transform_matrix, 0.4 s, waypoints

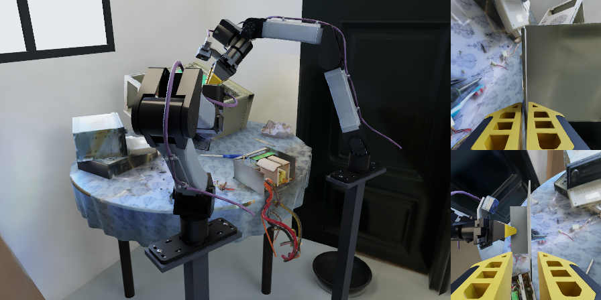R 328 33 288, -4 79 -61, 88 -26 -39, 23. L 260 144 161, 88 -24 -40, 27 -44 86, 2. Camera -597 677 490, 75 -57 -35, -61 -80 0
right matrix: 0.468 0.883 -0.037 0.328 0.554 -0.260 0.791 0.033 0.689 -0.390 -0.611 0.288; gripper: 0.023
left matrix: 0.383 0.272 0.883 0.260 0.866 -0.439 -0.241 0.144 0.322 0.856 -0.404 0.161; gripper: 0.002

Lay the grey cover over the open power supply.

right matrix: 0.465 0.884 -0.039 0.337 0.553 -0.256 0.793 0.064 0.691 -0.390 -0.608 0.263; gripper: 0.021
left gripper: 0.000
